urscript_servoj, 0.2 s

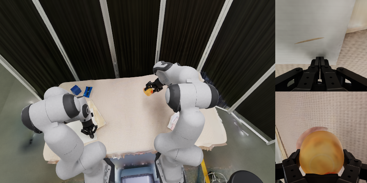R joints -28 13 24 -130 44 128 -81, 515 -177 147, -1 62 -78, -2 -78 -62, 64. L joints 24 11 -11 -155 4 131 -48, 233 299 23, -57 -10 -82, 18 -98 0, 2. Camera -193 -41 1203, 56 -3 -83, -10 -99 -3
servoj([-0.4960, 0.2299, 0.4136, -2.2623, 0.7711, 2.2311, -1.4165]) # right
rq_move(64) # right
servoj([0.4162, 0.1907, -0.1995, -2.7096, 0.0693, 2.2794, -0.8294]) # left
rq_move(250) # left

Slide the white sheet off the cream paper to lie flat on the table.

servoj([-0.5493, 0.2625, 0.3986, -2.1974, 0.8073, 2.1125, -1.4954]) # right
rq_move(184) # right
rq_move(252) # left
